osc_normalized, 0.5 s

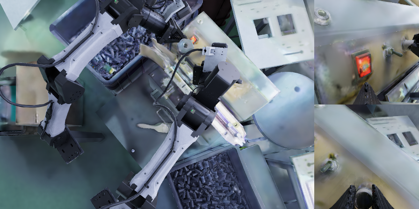R 599 34 332, 71 43 -56, 63 -73 25, 19. L 570 157 318, 53 -66 -53, -37 -75 55, 0. Camera 316 -47 953, 9 13 -99, 81 -59 0

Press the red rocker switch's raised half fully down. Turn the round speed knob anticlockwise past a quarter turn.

[0.004, -0.011, 0.002, -0.040, -0.151, 0.396, 1.00, 0.002, 0.000, 0.020, 0.004, -0.012, 0.000, 1.00]
